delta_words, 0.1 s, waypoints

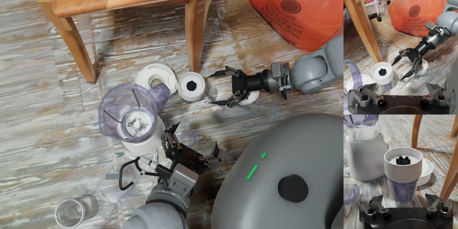R 122 924 262, -87 50 -1, -1 0 100, 85. L 62 708 94, 29 70 65, 88 6 -47, 97. Camera 1007, 0 98 19, 100 0 0

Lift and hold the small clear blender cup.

R away 1 tipright 1 close 1 L left 2 tipaway 0
